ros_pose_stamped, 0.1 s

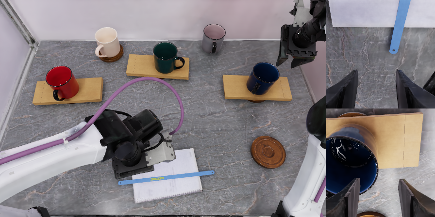R 486 -397 163, 38 -4 -92, -11 -99 0, 40. L 168 104 83, 3 -10 -99, -98 -20 -1, 37. Camera 1 -5 718, 49 0 -87, 0 -100 -1
right_pose: {position: {x: 0.4864, y: -0.3972, z: 0.1626}, orientation: {x: 0.979, y: -0.052, z: 0.196, w: 0.008}}
right_gripper: {position: 0.0400}
left_pose: {position: {x: 0.1677, y: 0.1043, z: 0.0828}, orientation: {x: 0.775, y: -0.630, z: 0.044, w: 0.030}}
left_gripper: {position: 0.0365}

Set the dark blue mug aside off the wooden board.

right_pose: {position: {x: 0.4859, y: -0.3974, z: 0.1621}, orientation: {x: 0.979, y: -0.054, z: 0.195, w: 0.009}}
right_gripper: {position: 0.0405}
left_pose: {position: {x: 0.1413, y: 0.1031, z: 0.0599}, orientation: {x: 0.748, y: -0.663, z: -0.004, w: -0.003}}
left_gripper: {position: 0.0358}
